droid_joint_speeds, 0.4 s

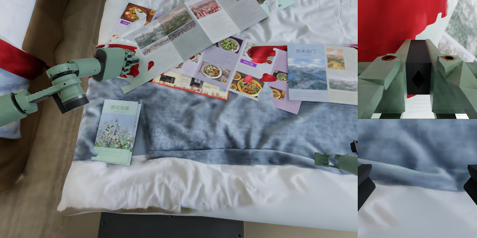R joints 115 -71 -66 -118 26 134 7, 399 -460 82, 25 -1 -97, -2 -100 1, 75. L joints 31 75 -25 -66 -37 50 -133, 725 162 19, 57 -28 -78, 70 -33 63, 0. Camera 302 -70 734, 27 7 -96, 7 -100 -6

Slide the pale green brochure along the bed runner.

[0.00, 0.00, 0.00, 0.00, 0.00, 0.00, 0.00, 0.00, 0.06, -0.08, -0.07, -0.06, -0.01, 0.00, 0.08, 1.00]
